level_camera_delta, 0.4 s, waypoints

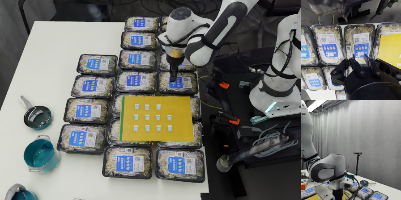R 100 932 732, -1 100 0, -7 0 -100, 41. Camera 1036, 0 84 55, 100 0 0

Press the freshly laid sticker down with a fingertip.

R509511515500498500501
